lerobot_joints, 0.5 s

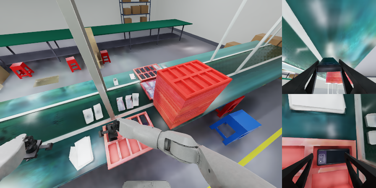R joints -42 4 83 54 7 -17 42, 464 328 60, -3 52 -85, 90 38 20, 87. L joints -25 62 7 -75 -43 6 63, 322 793 120, -5 37 -93, -97 -23 -4, 55. Torso joints -167. Base. Camera 158 59 883, 69 0 -72, 0 -100 0
{"right_j1.pos": -41.9, "right_j2.pos": 3.8, "right_j3.pos": 82.7, "right_j4.pos": 53.7, "right_j5.pos": 6.5, "right_j6.pos": -17.0, "right_j7.pos": 42.4, "right_grip.pos": 96, "left_j1.pos": -24.8, "left_j2.pos": 62.2, "left_j3.pos": 6.8, "left_j4.pos": -75.0, "left_j5.pos": -42.7, "left_j6.pos": 6.1, "left_j7.pos": 62.7, "left_grip.pos": 61, "t1.pos": -167.1, "forward.pos": 0.0, "left.pos": 0.0, "turn_left.pos": 0.0}

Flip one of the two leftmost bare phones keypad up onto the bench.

{"right_j1.pos": -42.0, "right_j2.pos": 3.8, "right_j3.pos": 82.7, "right_j4.pos": 53.7, "right_j5.pos": 6.4, "right_j6.pos": -17.0, "right_j7.pos": 42.3, "right_grip.pos": 96, "left_j1.pos": -15.4, "left_j2.pos": 60.9, "left_j3.pos": -1.2, "left_j4.pos": -67.7, "left_j5.pos": -46.9, "left_j6.pos": 7.9, "left_j7.pos": 64.1, "left_grip.pos": 16, "t1.pos": -167.1, "forward.pos": -0.1, "left.pos": 0.2, "turn_left.pos": 0.0}
